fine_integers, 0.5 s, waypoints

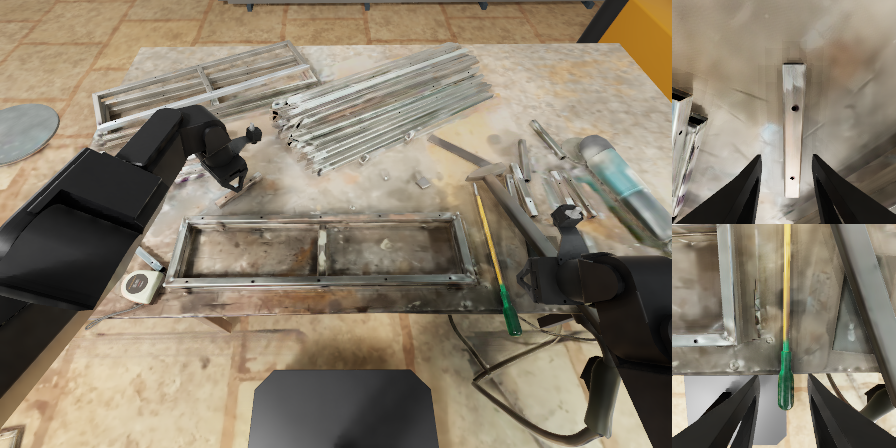R 390 -310 111, 35 1 -94, 1 -100 0, 37. L 652 264 37, 2 -1 -100, -71 -71 -1, 39. Base. Camera 219 24 592, 50 0 -87, 0 -100 0
39000,-30953,11126,-30854,-182,-5561,3725,65212,26391,3669,28989,-12035,319,3928,0,0,0

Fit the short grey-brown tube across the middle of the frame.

39007,-30947,11130,-30853,-155,-5582,3808,65305,26406,1597,29018,-12023,290,4046,-9,6,0
